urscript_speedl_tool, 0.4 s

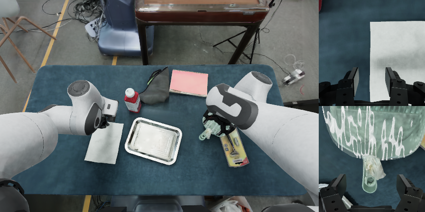R 246 762 214, -23 95 -23, 72 1 -69, 66. L -255 805 266, 0 100 0, -11 0 -99, 36. Camera 860, 0 92 39, 100 0 0

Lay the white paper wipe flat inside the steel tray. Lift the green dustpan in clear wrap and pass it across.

speedl(in_tool([-0.002, -0.001, 0.047, 0.00, 0.00, 0.00]), a=5) # right
rq_move(57) # right
speedl(in_tool([0.000, 0.001, 0.034, 0.00, 0.00, 0.00]), a=5) # left
rq_move(146) # left
